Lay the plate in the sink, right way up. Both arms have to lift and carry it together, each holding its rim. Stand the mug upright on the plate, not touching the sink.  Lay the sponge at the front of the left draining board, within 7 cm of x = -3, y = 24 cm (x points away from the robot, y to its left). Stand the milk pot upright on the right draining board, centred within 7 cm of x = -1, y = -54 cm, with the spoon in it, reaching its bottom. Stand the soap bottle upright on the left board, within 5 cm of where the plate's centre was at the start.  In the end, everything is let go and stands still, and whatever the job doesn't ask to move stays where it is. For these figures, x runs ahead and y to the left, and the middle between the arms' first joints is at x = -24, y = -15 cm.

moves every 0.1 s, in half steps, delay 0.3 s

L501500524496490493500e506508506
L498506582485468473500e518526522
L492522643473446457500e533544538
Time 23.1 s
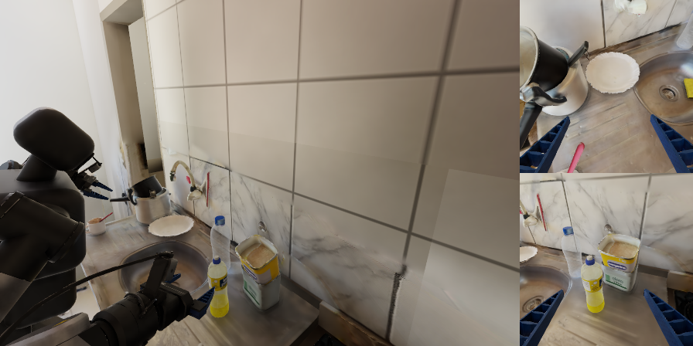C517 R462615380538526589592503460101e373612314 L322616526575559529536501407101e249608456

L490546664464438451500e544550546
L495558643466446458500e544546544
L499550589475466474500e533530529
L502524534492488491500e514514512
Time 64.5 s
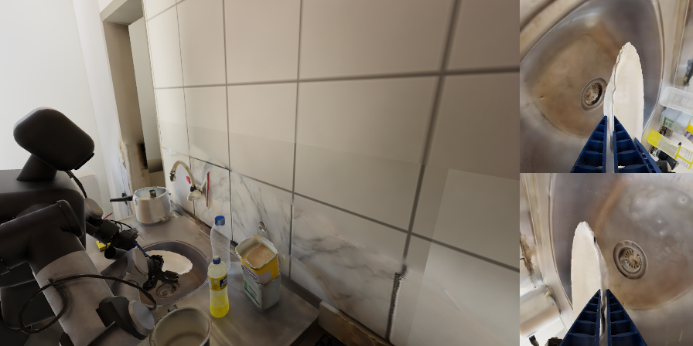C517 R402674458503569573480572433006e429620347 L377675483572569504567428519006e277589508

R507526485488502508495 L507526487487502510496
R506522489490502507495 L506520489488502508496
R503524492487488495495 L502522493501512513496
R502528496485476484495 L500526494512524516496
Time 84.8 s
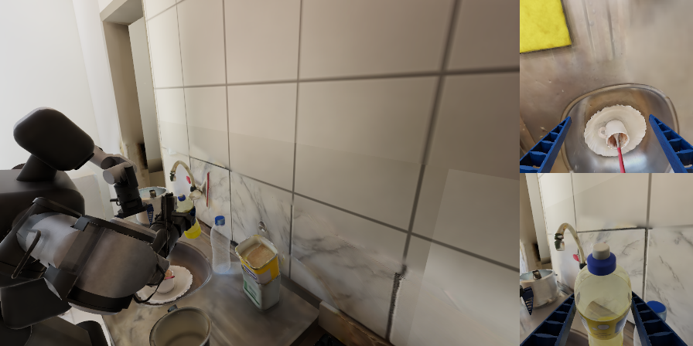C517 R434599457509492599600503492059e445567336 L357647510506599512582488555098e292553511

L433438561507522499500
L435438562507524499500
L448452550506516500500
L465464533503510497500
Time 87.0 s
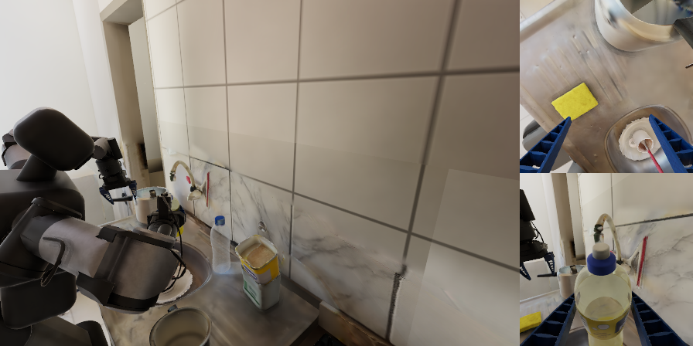C517 R411606471474493596596505526059e450579349 L334627531510598519595485526098e266550497

R422562580486474486490e496562598
R431562587483482485490e486558602
R447560598483492485490e476554603
R456554602485498487490e468550602
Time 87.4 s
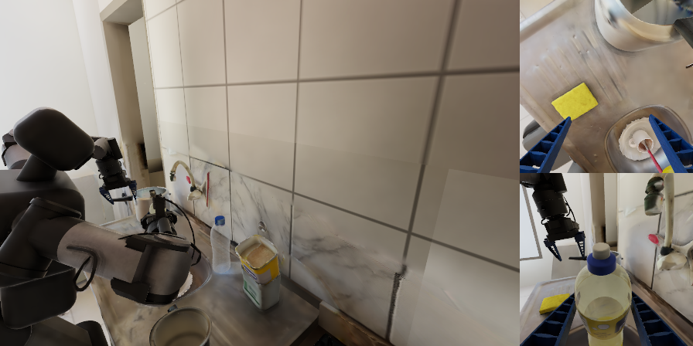C517 R392619485451505587587502549059e450591366 L334627531510598519595485526098e266550497

R469546607485506487490e459544599
R477534607486514488490e452538595
R485520606489520491490e447530589
R489510599492524494490e446522582
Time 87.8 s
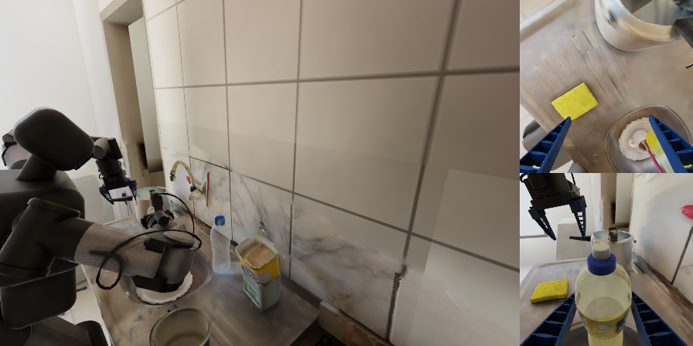C517 R383632505451522584586500551059e444602387 L334627531510598519595485526098e266550497

R495502588494526497490e446516571
R495498573496524498490e449512560
R497494561497522500490e453510550
R499492548499518501490e459506539
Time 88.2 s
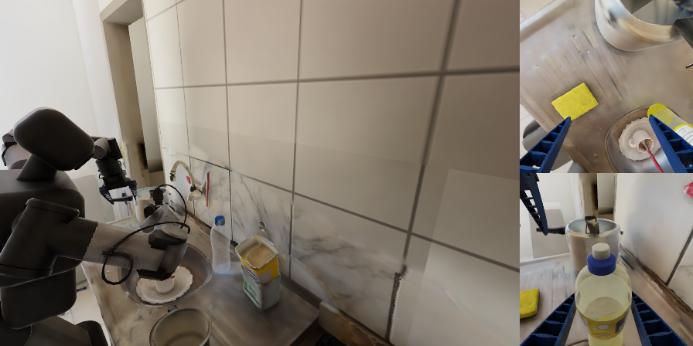C517 R381635526467530589594499535059e434607403 L334627531510598519595485526098e266550497

R501494533499514501490e471504528
R502498520500510500490e483502517
R503498509e493500507
R504502502
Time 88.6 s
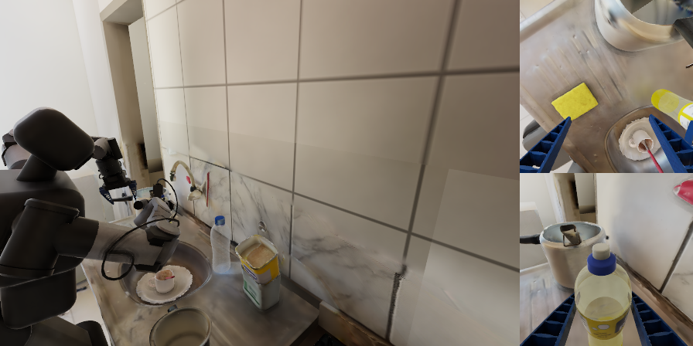C517 R380634536478531593597500523059e426609412 L334627531510598519595485526098e266550497

R503504500
R503504500
R503504500
hold
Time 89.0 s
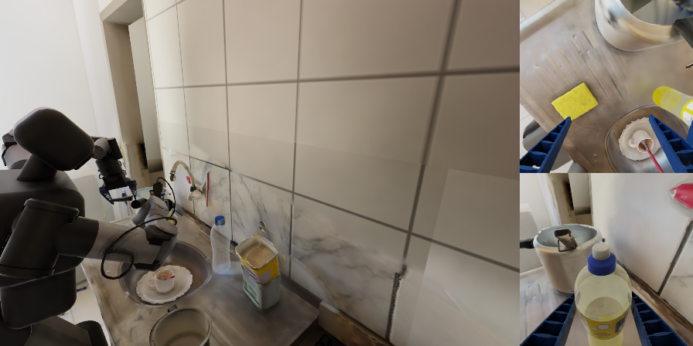C517 R380633537480531593598500521059e424609413 L334627531510598519595485526098e266550497

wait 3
R498510507
R497520514
R495524515
R497524514
R497520511499498501490e491494511
R497518511e493492513
R497512511
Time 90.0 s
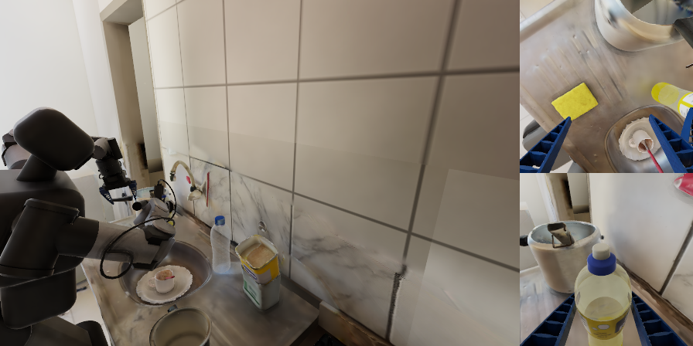C517 R380637540481531593598500520059e422610415 L334627531510598519595485526098e266550497

R496510510
R496508507
R500506506
R501506501497502500534
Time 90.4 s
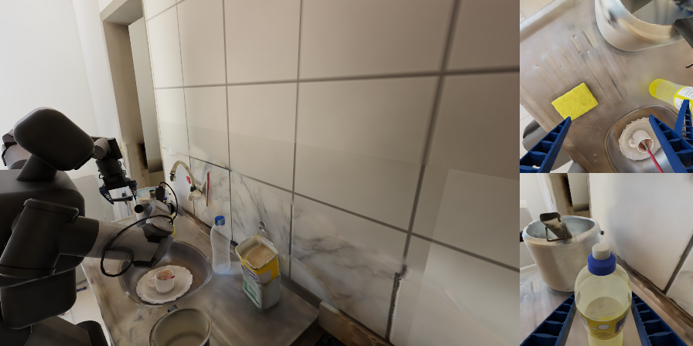C517 R379641542480531593598500521059e420609417 L334627531510598519595485526098e266550497

R503506500497502500534
R501504499500500500528
R499500499500500500508
hold
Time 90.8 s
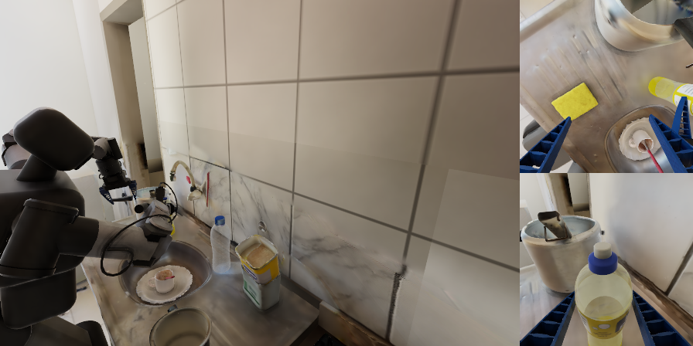C517 R379641543480532593598500521083e419609417 L334627531510598519595485526098e266550497

hold
hold
R499492490502498496500
R499486482502496490500
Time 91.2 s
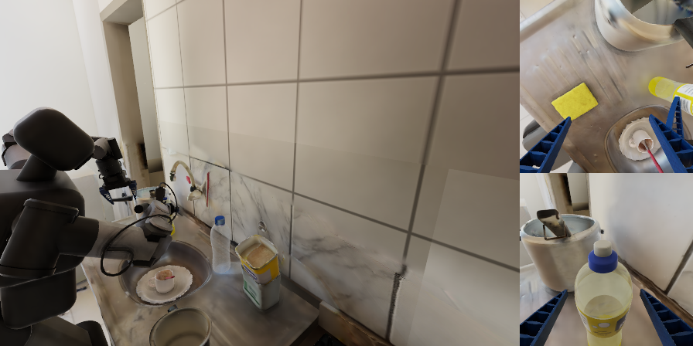C517 R379641543480532593598500521091e419609417 L334627531510598519595485526098e266550497

R501474463505492479500
R500462450506490472500
R493454443509492475460
R487452443510494482460
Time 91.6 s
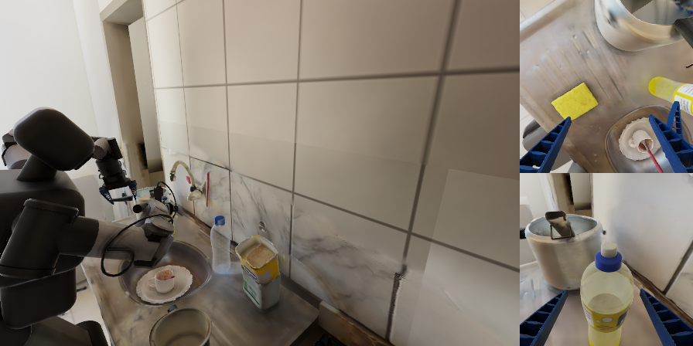C517 R379639539480532593597492524091e423609415 L334627531510598519595485526098e266550497

R486466453507496490469e526490478
R491478467504498493487e519492485
R496488484503500494500
R499494496
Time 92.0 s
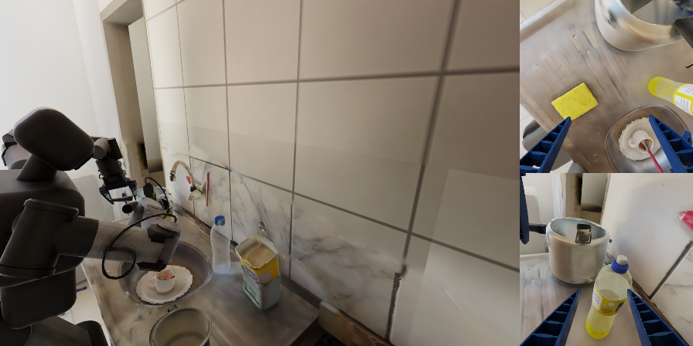C517 R377630528480529594594479527050e429607410 L334627531510598519595485526098e266550497

hold
hold
hold
R501498499501498499500e504496496
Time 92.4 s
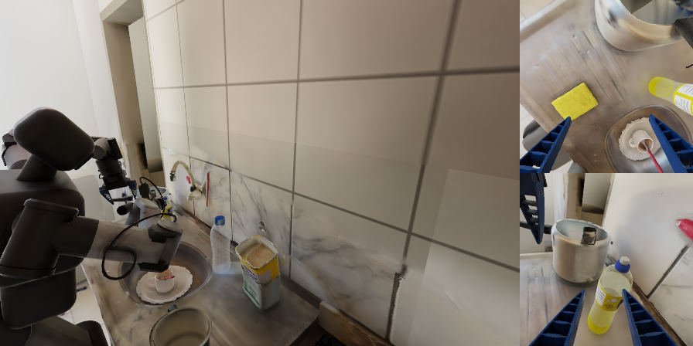C517 R376629526481528594593476527046e431606408 L334627531510598519595485526098e266550497

R506504492503494497500e516488491
R513514482506488494500e530474482
R518528467504482490500e542460474
R525546448499476487500e550448466
R534564429489472486500e553440458
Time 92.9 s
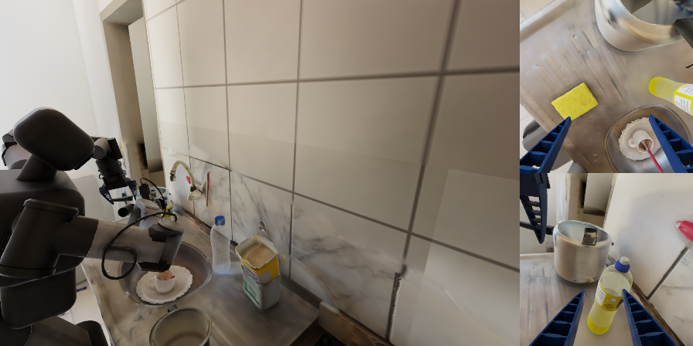C517 R377629524477526594592475530046e435603406 L334627531510598519595485526098e266550497

R552584407481470485500e554432449
R565598383469472488500e550428442
R586612361459478486500e543426437
R596604345454484489500e534428434
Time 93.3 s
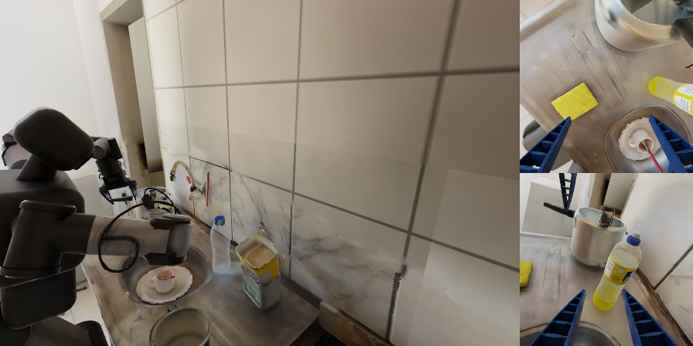C517 R383641510460533586582471549046e444593398 L334627531510598519595485526098e266550497

R602598337449490490500e526432434
R599580343451498492500e517440440
R587562357456502492500e511452445
R567540387466502493500e507466458
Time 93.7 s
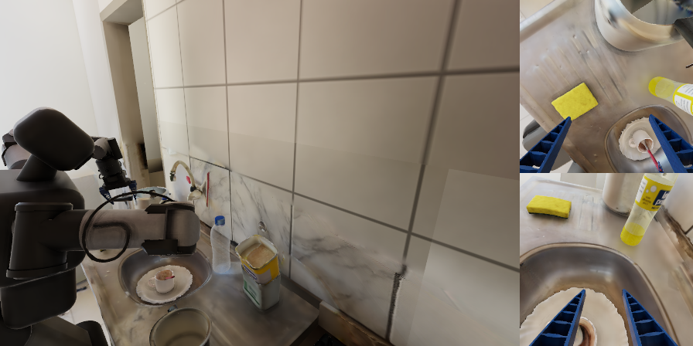C517 R401663478453561564573486567046e451579385 L334627531510598519595485526098e266550497

R540520432480502497500e503480475
R516506474493502498500e502490490
R503502494
hold
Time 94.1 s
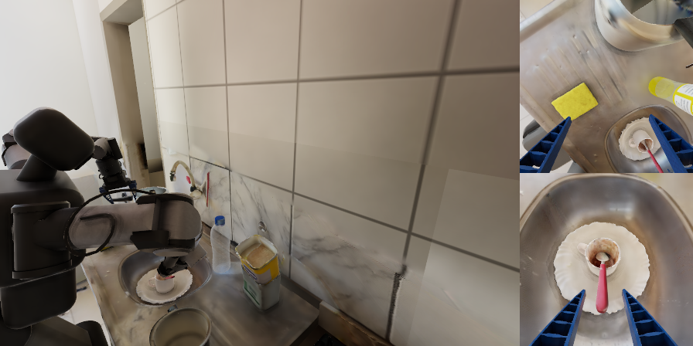C517 R414673455457577548574499568046e453572377 L334627531510598519595485526098e266550497

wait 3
R497510503
R491520508
R488526511
R490526510e498532507
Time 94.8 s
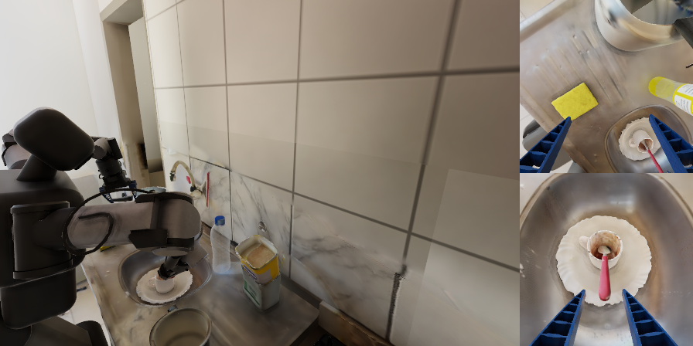C517 R414673455457577547574499567046e453572376 L334627531510598519595485526098e266550497

R494518506e499530499
R493510504
R494510506
R494512506
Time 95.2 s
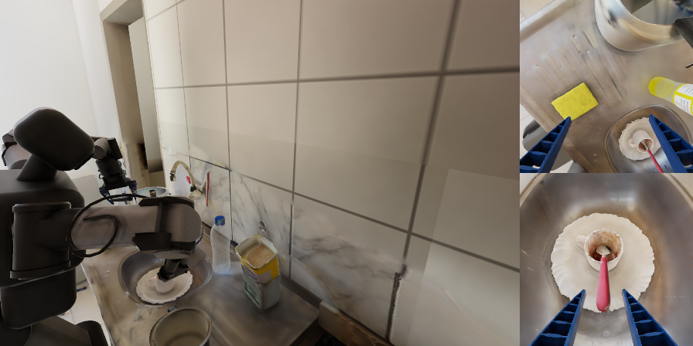C517 R413678457458577547574500567046e453576379 L334627531510598519595485526098e266550497

R496510504500498500500
R497508503e499522493
R498504504500500500460e500518492
R499502501500502503460
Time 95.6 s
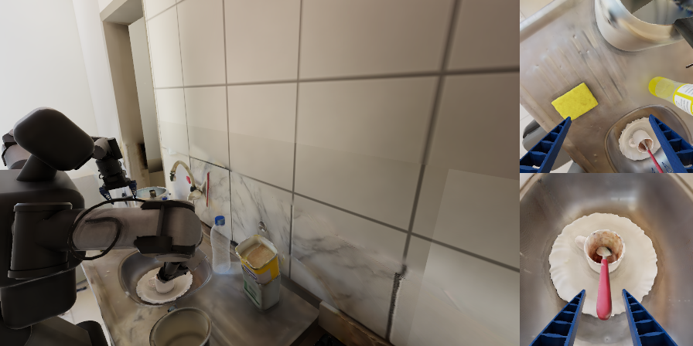C517 R412680458457577547573500568046e453578379 L334627531510598519595485526098e266550497

R500500500499500501469
R501500499500500500485
R501500499500500500485
R501500499500500500485
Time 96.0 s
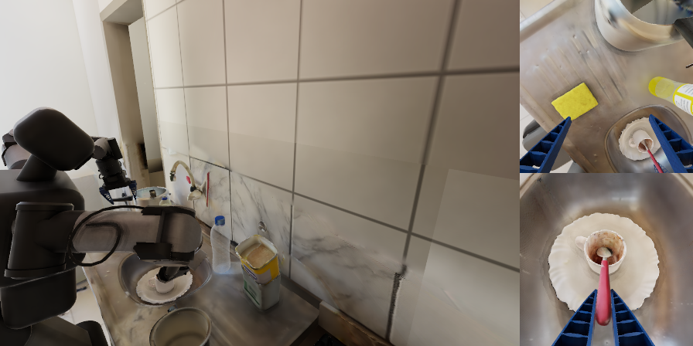C517 R411680458457577546573500568016e453580378 L334627531510598519595485526098e266550497

R504492496
R507482490
R512462486
R514444486
R517428486
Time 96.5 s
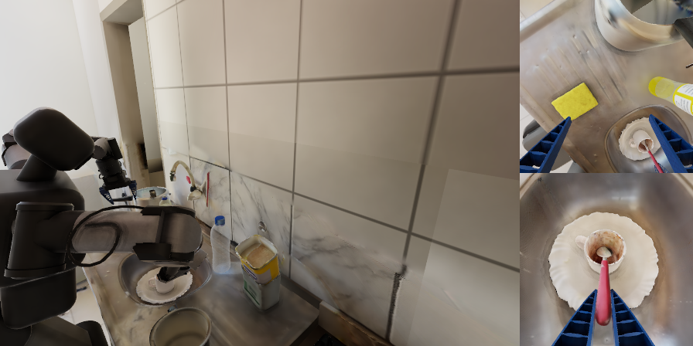C517 R412679457457577546573500568016e453578376 L334627531510598519595485526098e266550497

R516418485e501460446
R522416471504502502490e496464426
R527420455506504503490
R533428433506506503490
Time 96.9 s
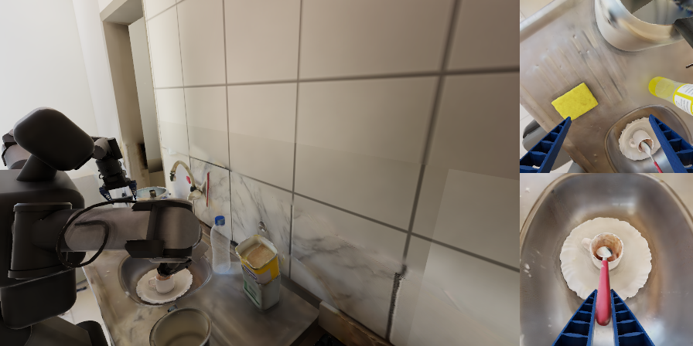C517 R415666453457578546573501568016e453571367 L334627531510598519595485526098e266550497

R536430425507504504490
R539434416506506506490
R542434416507506504490
R540434415506506503490
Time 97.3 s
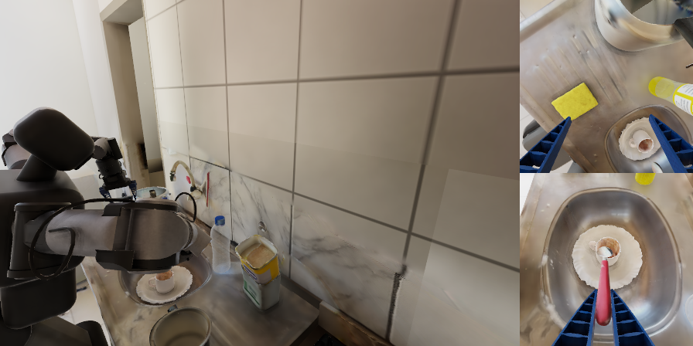C517 R421650440455574550574500567016e449563349 L334627531510598519595485526098e266550497

R540434415506508503490
R542434416507508504490
R545434416507508504490
R546434415506508503490
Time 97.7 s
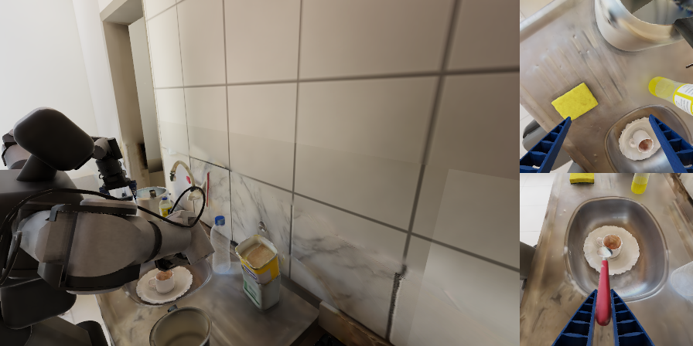C517 R429636422455570555577499564016e439555331 L334627531510598519595485526098e266550497

R545434413506506503490
R537448434506506503490
R530462453504506502490
R513480476
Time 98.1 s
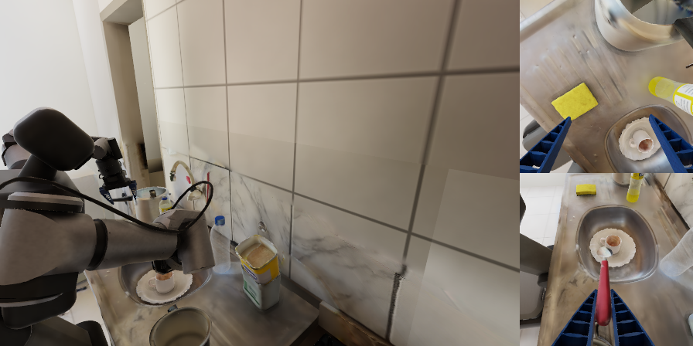C517 R437622404454566560579499562016e428549321 L334627531510598519595485526098e266550497

R506494494
hold
hold
R538514439485510490490e479486492
